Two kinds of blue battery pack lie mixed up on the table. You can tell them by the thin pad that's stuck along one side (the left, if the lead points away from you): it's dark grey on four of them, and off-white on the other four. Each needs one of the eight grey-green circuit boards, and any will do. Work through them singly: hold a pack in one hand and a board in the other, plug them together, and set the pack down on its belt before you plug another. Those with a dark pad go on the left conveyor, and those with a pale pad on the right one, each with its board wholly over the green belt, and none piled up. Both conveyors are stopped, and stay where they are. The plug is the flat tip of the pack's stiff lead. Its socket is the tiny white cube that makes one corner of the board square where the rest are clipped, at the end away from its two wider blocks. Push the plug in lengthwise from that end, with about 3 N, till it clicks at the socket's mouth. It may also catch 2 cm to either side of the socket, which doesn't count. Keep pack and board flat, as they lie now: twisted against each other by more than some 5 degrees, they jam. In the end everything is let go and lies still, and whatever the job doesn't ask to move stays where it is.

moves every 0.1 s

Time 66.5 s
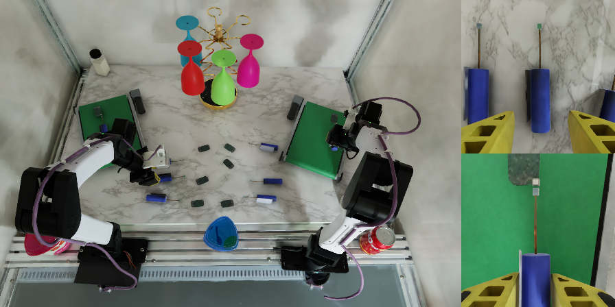C561 R594715395495584555592525470021 L445722360548588506519496402040

R523516515503513495490
R520518512502512495490
R518519511502510495490
R516519510502509495490
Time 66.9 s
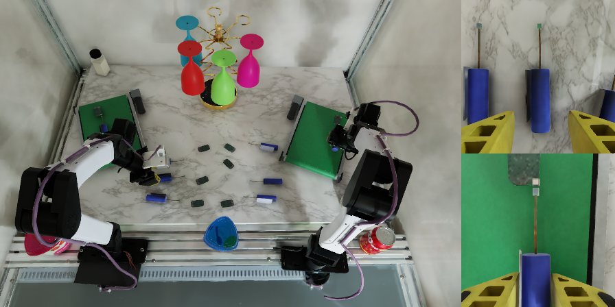C561 R596718396499584555590525464021 L445722360548588506519496402040

R516518510502508495490
R515517511502508495490
R515515511502507495490
R515512510502506495490
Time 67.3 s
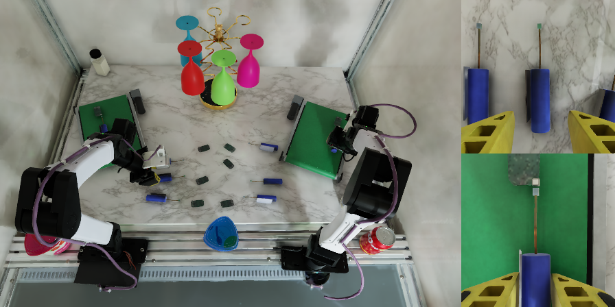C561 R597721396501584555588525460021 L445722360548588506519496402040

R514510510502505495490
R513509509502504495490
R513509509502504495490
R513510508501504495490
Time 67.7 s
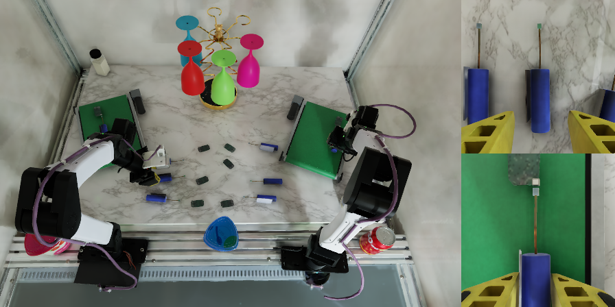C561 R598722397502583555588525459021 L445722360548588506519496402040

R511508507501504496490
R508503506502503496490
R505499505503502497490
R503497504
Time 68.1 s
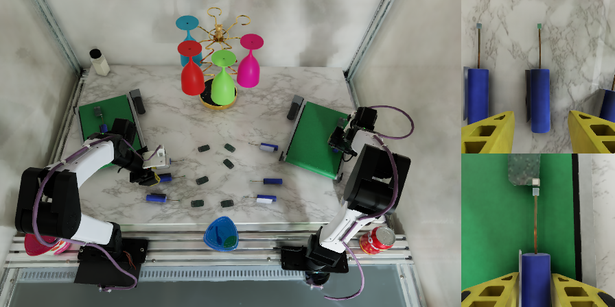C561 R601724398507583555587522456021 L445722360548588506519496402040

R501498503
R499498501
hold
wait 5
R499499500500499501514 L498505503501500499500
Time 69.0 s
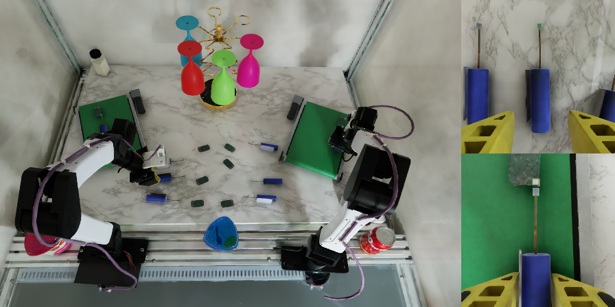C561 R601723399508582556587522456022 L445722360548588506519496402040

R499499500500499501514 L497511507503501499500
R499499500499499500512 L496517507
L495520508
R500488500 L497518507503501499500
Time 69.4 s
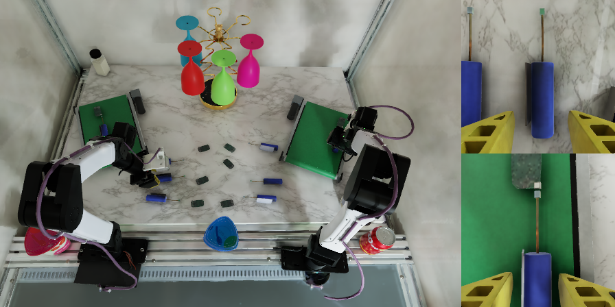C561 R601723399508582556587522456034 L444727360548588505520495402040

R500476500 L499516506
R500461500 L500512504502501499500
R500448501 L500510503
R500443500 L500508502
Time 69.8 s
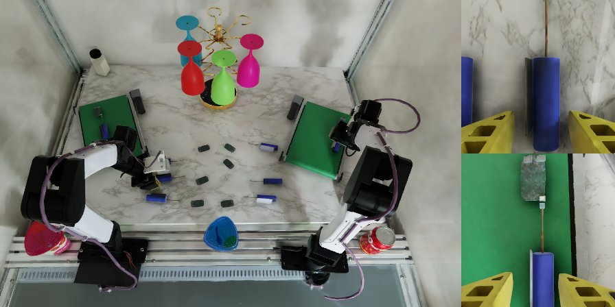C561 R601715400508582556587522456034 L443732361548588506521495402040

R488459495502496499508 L499510496498501500500
R476478489502493500508 L498512491495501500500
R462493484502488500500 L498510492496501500460
R454500482502485500500 L498510492496501501460
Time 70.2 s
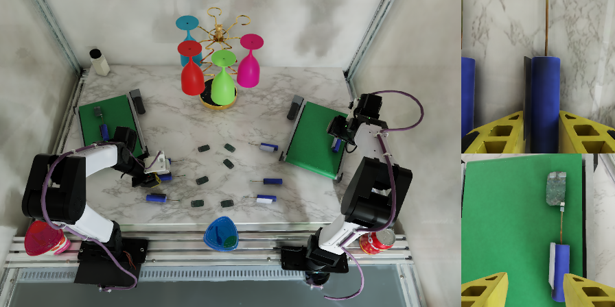C561 R596707399506580559589522461041 L444733362549587507521496402022

R457499487504485499500 L498510488495501502479
R458494492507484499500 L498508490496501502479
R458491495510484499500 L497506492496501502479
R456490495511483499500 L497505494497501501490
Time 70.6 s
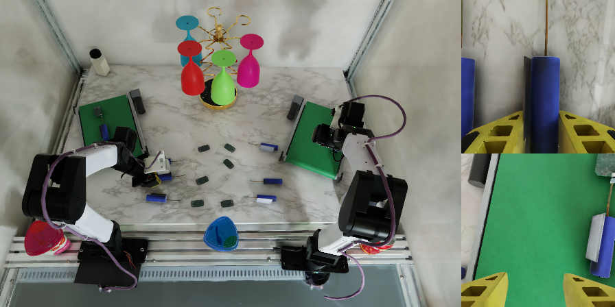C561 R582709393498580560594522474041 L444733362549587507521496402022

R454491496511483499500 L498495494498501501490
R453491496511483499500 L499486495
R454492496511483499500 L499477496500501501490
R455494496511483499500 L499469497
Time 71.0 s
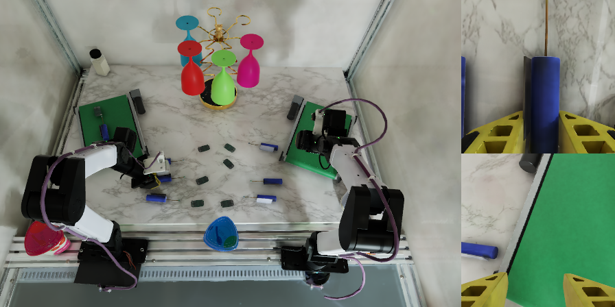C561 R565709389488576564597521493041 L444732360549587505521493402022

R455495496512483499500 L499463503
R457496496512483500500 L499463505
R457497496512483500500 L499469503
R457496497512483500500 L499474500
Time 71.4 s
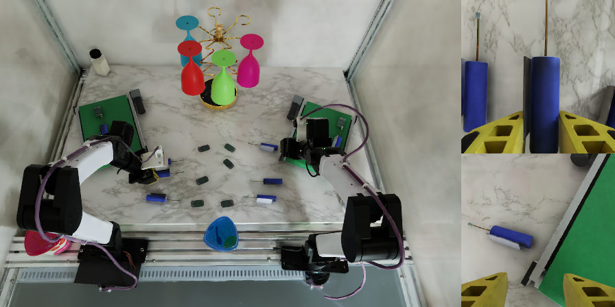C561 R551711385478572566597520511041 L444724361549587506521495402022

R456496498513483500500 L499476500
R456496498513483500500 L499480501
R456497497513484500500 L499483503
R458496498513485500500 L499485503
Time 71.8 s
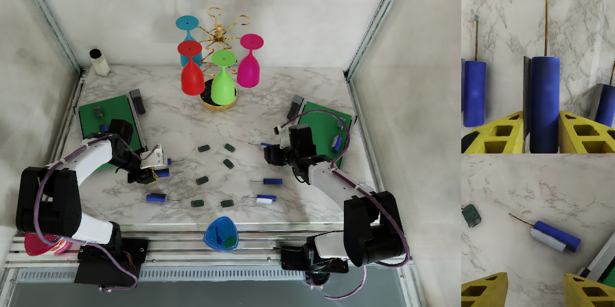C561 R538713382467568566594519527041 L443722360549587504521493402022

R458497498513485499500 L499486504
R459499499513485499500 L500486505
R460502499512485499500 L500486506503501500490
R460507498510486498500 L500488505
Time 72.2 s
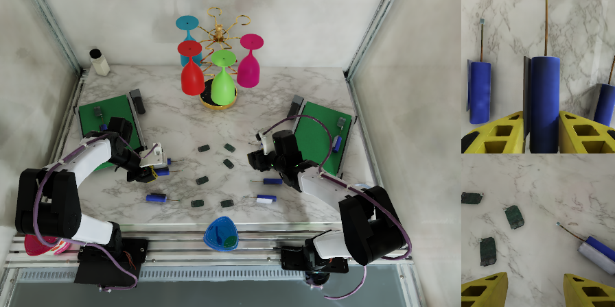C561 R521714378454561564587516547041 L443720361549587506521495402022

R461509498510487498500 L499493503
R462508498510487498500 L500498499
R474505500509491499500
R481506502508494499500
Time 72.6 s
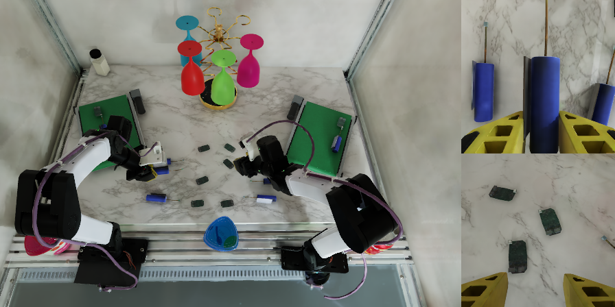C561 R509717375446559560580513559041 L443719360549587505520495402022

R485508503508496499500
R486511502506497499500
R488512501505497499500
R490508503505498500500
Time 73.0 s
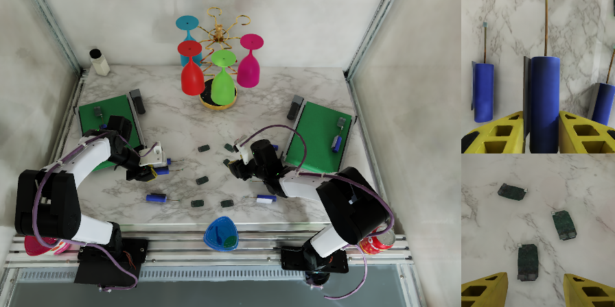C561 R505720374444558560578511562041 L443719360549587505520495402022

R492506503505498500500
R493505502505498500500
R493506502505498499500
R493507501504499499500
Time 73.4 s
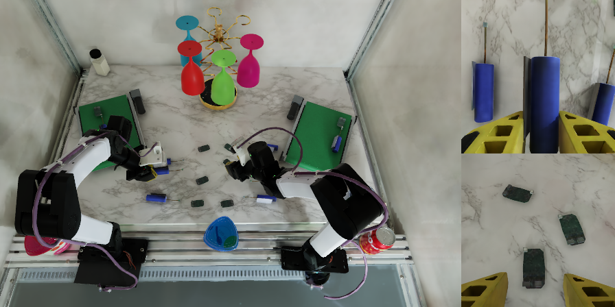C561 R502722374443556560576510564041 L443719360549587505520495402022

R494507501504499499500
R496505502503499499500
R499503503503500500500
R500502503
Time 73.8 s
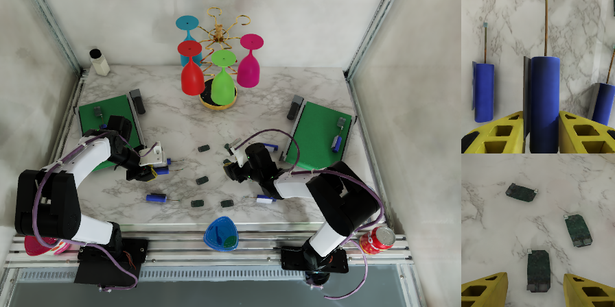C561 R501723373442556560576509565041 L443719360549587505520495402022

R500502502
R501503502
R501503501
R501503501
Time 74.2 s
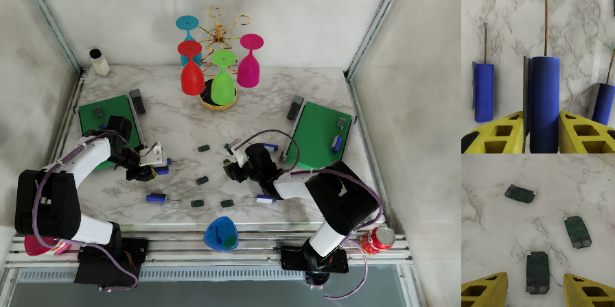C561 R501723374442555561576508565041 L443719360549587505520495402022

hold
hold
hold
hold
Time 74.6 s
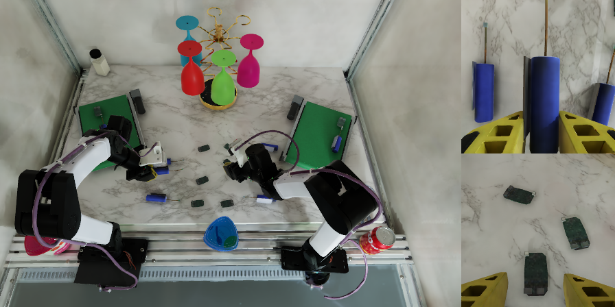C561 R501723374442554561576507565041 L443719360549587505520495402022

hold
hold
R497504502501498500500
R495507504503497501500
R495513504502497501500
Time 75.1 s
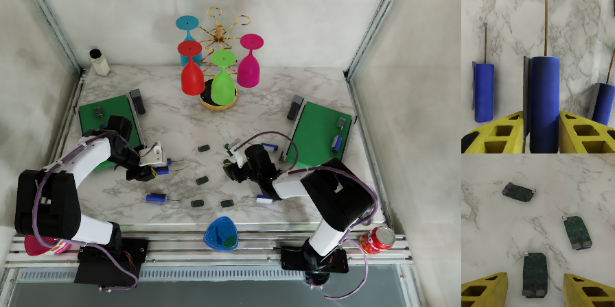C561 R501726374442554561575506565041 L443719360549587505520495402022

R496514504502498502500
R498513503501499502500
R499512502
R501512498498499500500
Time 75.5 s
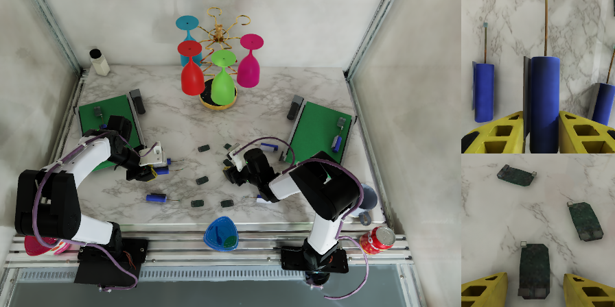C561 R500731375442554561575506566041 L443719360549587505520495402022

R503513496496499499500
R507518492493499497500
R509523489492499495500
R510528486490499494500
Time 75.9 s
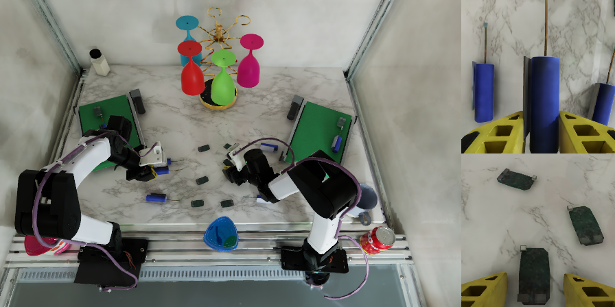C561 R500731375442553562575505566041 L443719360549587505520495402022

R512533483488499493500
R515537481486500491500
R517542478485500490500
R518543477484500490460 L503500504500502500490
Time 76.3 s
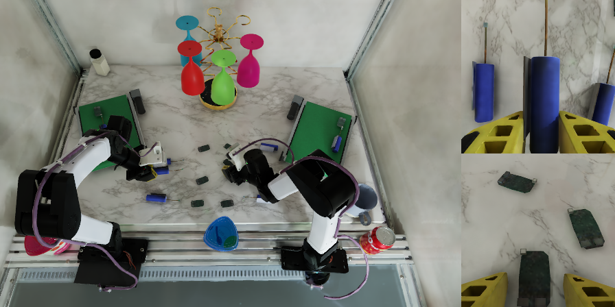C561 R500731375441552562575505566041 L443719360549587505520495402022

R518543477484500489460 L506500508500505500490
R515528484488501492478 L509501513499509500490
R510515490492500495478 L513504514498513500490
R510513492493500495478 L512506508497512500490
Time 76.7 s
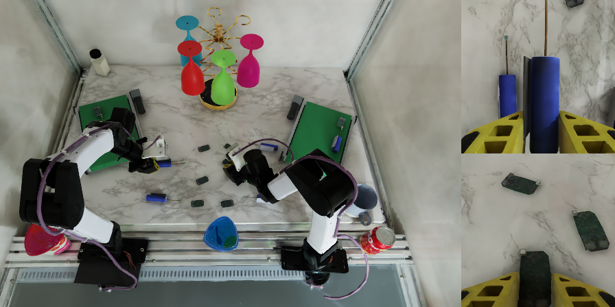C561 R499731375440551561574506567023 L446717367549587505513499401022

R508500494494499496490 L513506507496513500490
R505486496496498498490 L515506507495515500490
R505472495496494498490 L518506511495518500490
R503458498497492499490 L519506509494519500490
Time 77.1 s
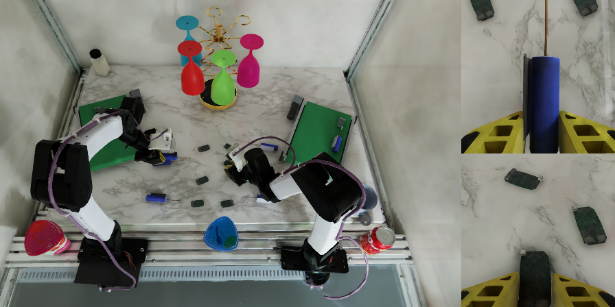C561 R500730374441554560573505568023 L450717374549587501502500400022

R500461501498492500490 L513506500494515500490
R494463496499488501490 L513507498493515500490
R492469486497483501490 L514507499492516500490
R492477479497479501490 L519508504491518500490
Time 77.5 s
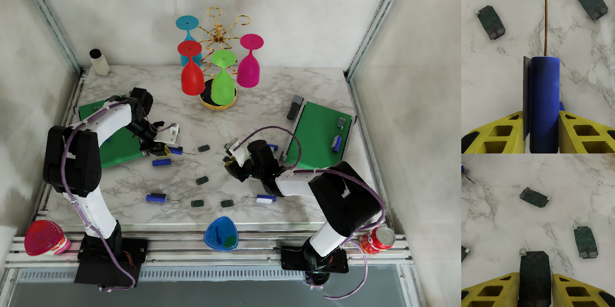C561 R499721371435555553565505576023 L455716382548588495486502401022

R492478480498478502490 L520508502491518500490
R492481484499481503490 L515508494491514500490
R490484488499485503490 L514508484490510500490
R488482494500488504490 L513508479490507500490
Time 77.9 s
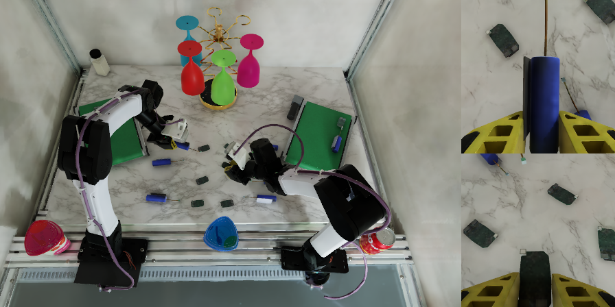C561 R498720366428556541553506585023 L460716386546588490474502404022

R488480498500490504490 L514509479490506501490
R488481499500491504490 L513509481490505501490
R489484499500492504490 L511509483491504501490
R490487497499493503490 L509509483491503501490
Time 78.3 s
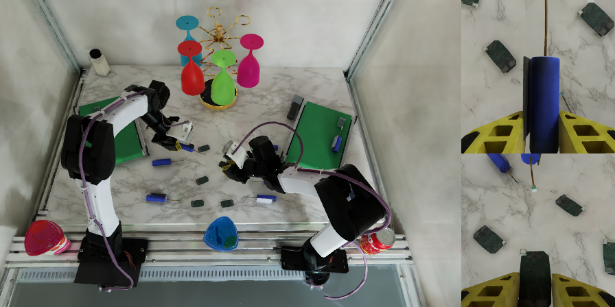C561 R496718365425555538548505588023 L464716385546588487470502405022

R490489497498493503490 L509510483491502501490
R489489498498493503490 L509510484491502501490
R491490499498494503490 L507510485491501501490
R493492499497495502490 L505510486491500501490
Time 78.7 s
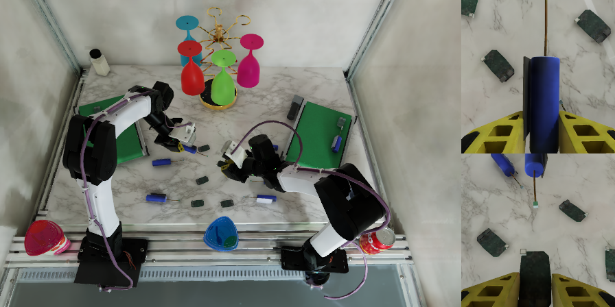C561 R495717365424554536545504589023 L467716383545588486467502406022

R494492498497496502490 L502509487491500501490
R495492499497497502490 L502509488491499501490
R495492499497497502490 L502509488491499501490
R495492499497497502490 L502509487491500501490
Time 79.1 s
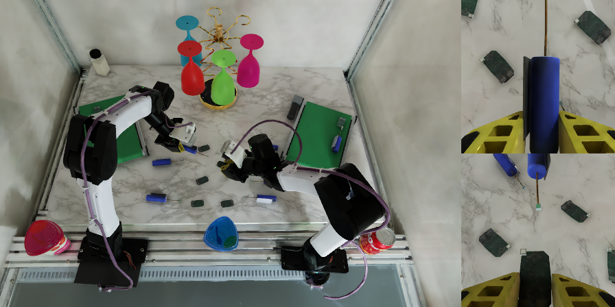C561 R494717365423554534544505590023 L467717383545588485467500406022

R496493499498497502490 L501508488492500501490
R498496499 L500505490494500500490
R500499498 L500501494496500500490
L500500496
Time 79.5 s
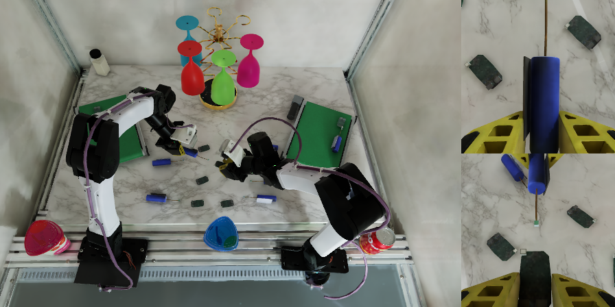C561 R493716364422554531541508591023 L467719381545587480467495406022

L499501498
R500498502
R500498502
R500498502
R500499502
R500499502
R500499502
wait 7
L500500500
L500500499500499499490
L501500498499499498490
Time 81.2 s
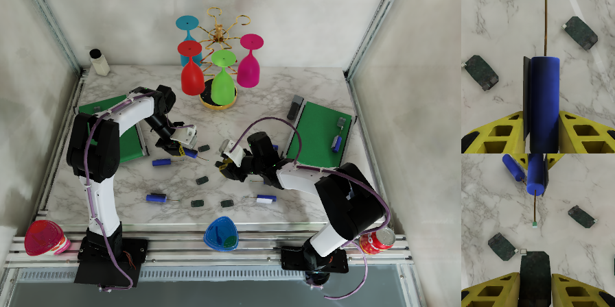C561 R493715364421554531541508591023 L467719380545587478467494406022

L501501496498499498490
L501501495497499497490
L501502493497499497490
L501503493497499498490
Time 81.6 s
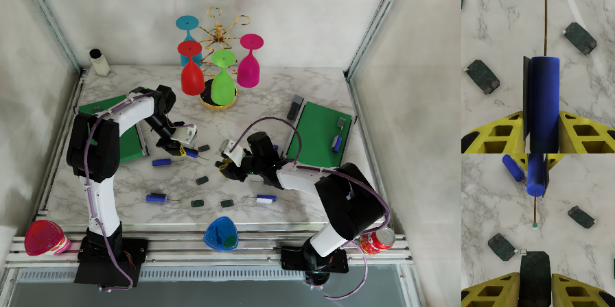C561 R493715364421554531541508591023 L468718380547585478467494406022

L500503493497499499490
L499504494
L498504494
L499504494
L499504494
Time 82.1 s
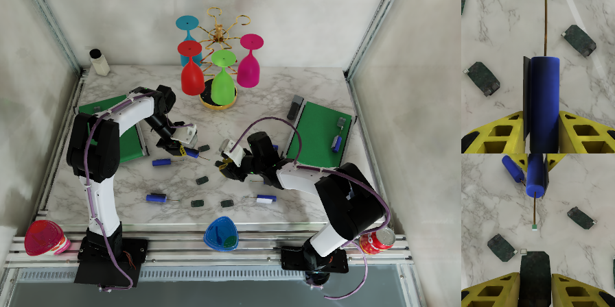C561 R493715364421553531541507591023 L469718380548585478467494406022

L499505494
L499504495
L499501497
hold
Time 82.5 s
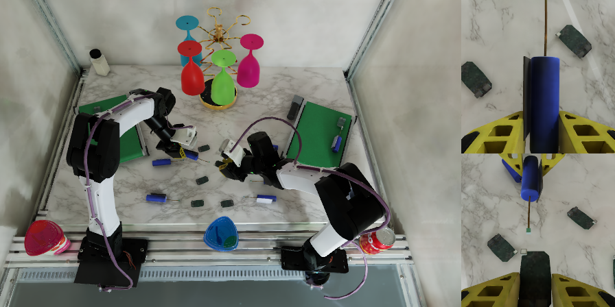C561 R493715364421553531541507591023 L468720378548584476468491406022

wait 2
L502499499501501500490
L504499498501502500490
L505499496
L507499496501503500490
L508499495501503500490
R499499500 L509498496501501499490
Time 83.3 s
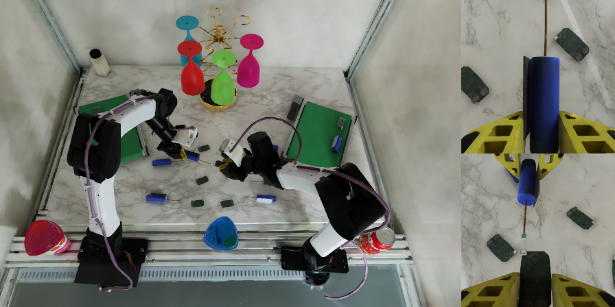C561 R493715364421553531541507591023 L469720377548584475467491406022

R499498500500500501490 L509498496501499498490
L508498497
R499498500 L507497498
R498496500 L506494500
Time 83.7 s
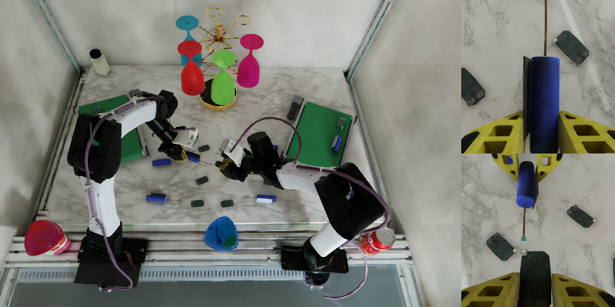C561 R493716364422554531541507591023 L470721376548584474468489406022

R498496500 L506494500503501499490
R498496500 L506494499503501499490
R498496500 L506494499503501499490
R498496500 L506494499503501499490
R498496500 L505494500
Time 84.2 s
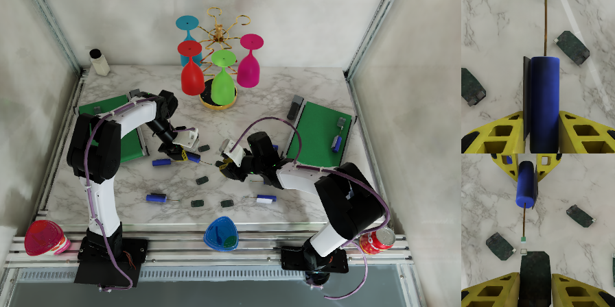C561 R493716364422554531541507591023 L470721376548584475469490406022

R498496500 L505495500
R498496500 L505496499
R498497500 L504496499
R498497500 L504497499
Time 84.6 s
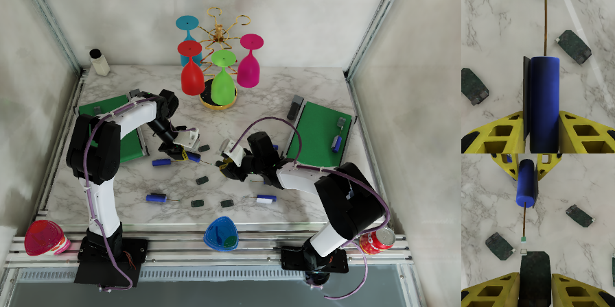C561 R493716365422554531541507591023 L470720377547585477468492406022

R498497500 L504497498
R498497500 L504497499
R494491502503499503490 L509495495498501495490
R490484505505498505490 L515493492497502493490
R486478507508497507490 L521490489496503490490
R483473509509497509490 L525489486495503488490
R482471510510497509490 L527488485495504488490
R479467511511496511490 L530486484494504486490
R477464512512496512490 L532486482493504485490
R476461513513495512490 L534485481493505484490
R474459514514495513490 L536484480493505483490
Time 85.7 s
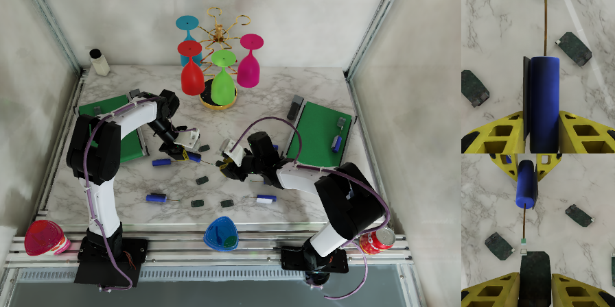C561 R493716365422554531542507591023 L471720377547585477469492405022

R473457515515495514490 L537483479492506483490
R471454515516494515490 L539482478492506481490
R470453515516494515490 L539482478493507481490
R470453515516494515490 L539482478493507481490
R470453515516494515490 L539482478493507481490
R470453515516494515490 L539482478493507481490
R470453515516494515490 L539482479493507481490
R470453515516494515490 L539482479493507481490
R470453515516494515490 L539482478493507481490
R470453515516494515490 L539482479493507481490
R470453515516494515490 L539482479493507481490
R470453515516494515490 L539482479493507481490
R478465511511496511490 L527486485495505486490
R486477507507498507490 L516491491497504491490
R490484505505498505490 L510493494498503493490
R498496500501500502490 L500497500500502497490
R506508496497501498490 L489501506502500502490
R507508496496501498490 L489501506
R506508496497501498518 L490501505
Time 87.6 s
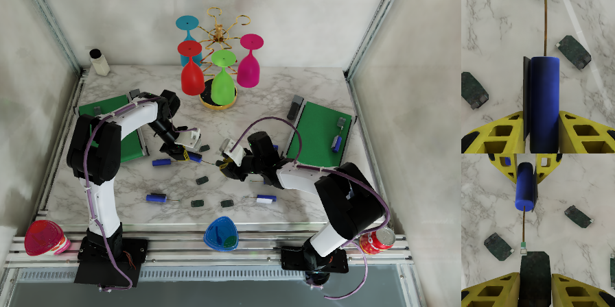C561 R493715365422554532541506591023 L471720376548585477469491405022

R504507495497501498518 L490501505
R505507495497501498516 L490501505
R505509493496501497500 L490502506
R509502492496500497500 L489502506502500503490
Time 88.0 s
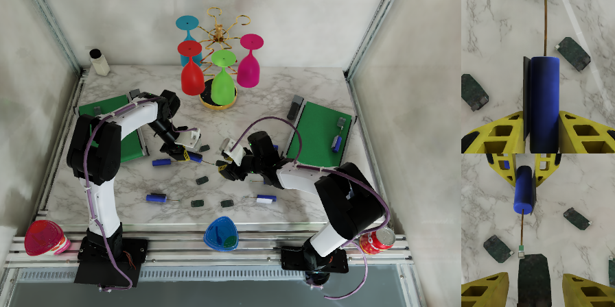C561 R493715365422553532542506591039 L472720376548584476469491405022

R512495491496500497500 L490502506502500503490
R517483489496500497500 L484500507501501501490
R521473488496500498500 L477499509500501500490
R525482495496498495500 L473496511499494500490
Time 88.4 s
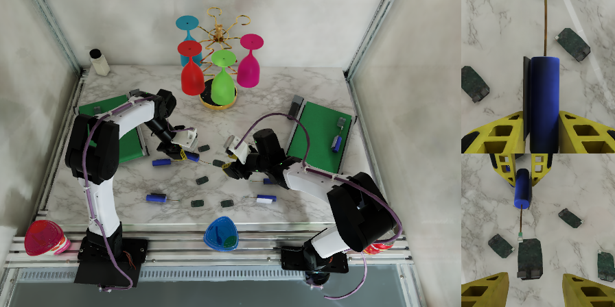C561 R496710364422553534544507590039 L469720377549584477467493406022

R526495503495495492500 L473494511499489500490
R531511510492492487500 L479493510499484501490
R534520512490489484500 L482491508499480501490
R530524506489489485500 L486494507498481501490
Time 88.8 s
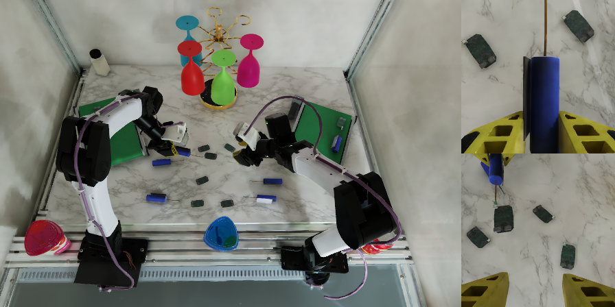C561 R506704374426559534543502590039 L461717380551584483480493402022

R531526503489487485500 L488496511498480501490
R532526501488486485500 L488498513499479501490
R532523504488487485500 L488498512499478501490
R534523504488487485500 L486496513499477501490
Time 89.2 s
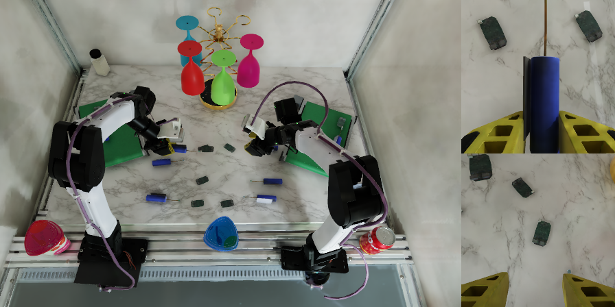C561 R515708382433569527537499593039 L457716381553584491497491400022

R535524502487487485500 L486495516500477501490
R534525501487488485500 L486497516500478502490
R535530500487489486500 L484498517500475502490
R535534498487490486500 L481497518500472502490
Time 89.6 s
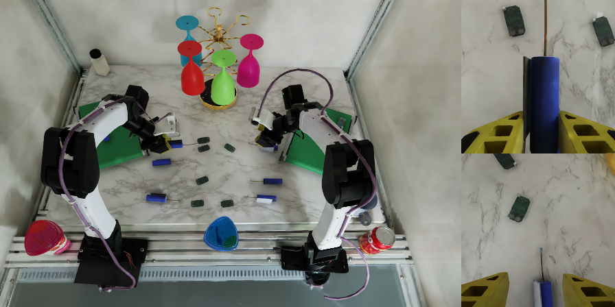C561 R524711391439576521529497596039 L453714383553585500517490402022

R530537494487492489500 L479495520501469502490
R525537492488493491500 L478493522501468503490
R517531487489494494500 L478493524502467503490
R512525486490495496500 L477494524502467503490
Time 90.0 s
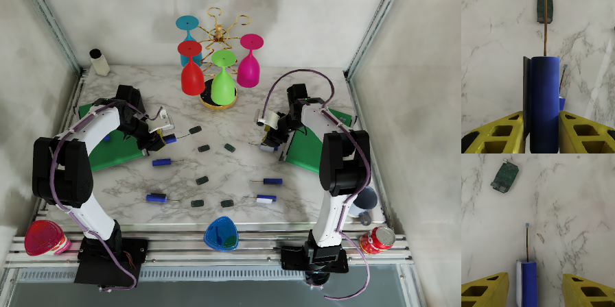C561 R530718394443581516525498597039 L447711385550586513542489410022

R509518485490497497500 L474498525501466502490
R507515485490498497500 L472499526502466502490
R506514485490498497500 L471501527502466502490
R506515484490498497500 L470502527503466503490
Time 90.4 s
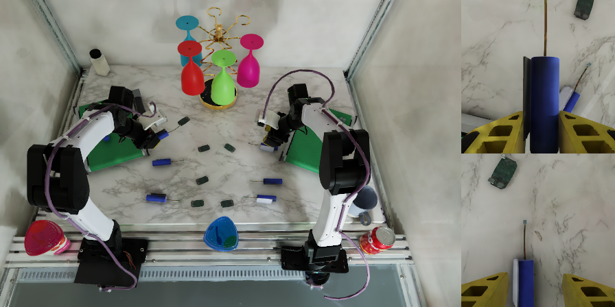C561 R531718394444581516523497597039 L440711388543587524566488426022

R505515483490498498500 L470501528504466503490
R505516483489499498500 L468501529505466503490
R505514484490499498500 L468500530505466503490
R504509486492499498500 L467499530506465503490
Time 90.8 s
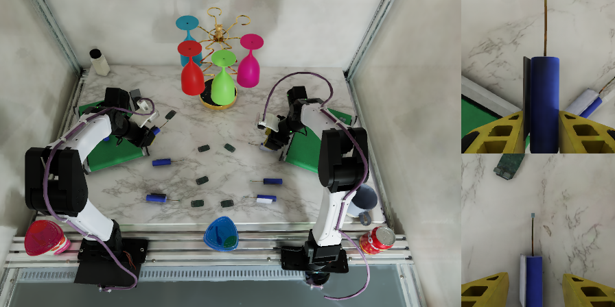C561 R532722392445583511522502597039 L432713390533589533584489447022

R502502490495500499500 L466498530506465503490
R501499494 L465498529506465503490
R500499498 L464497530506465504490
L464498530506465504490
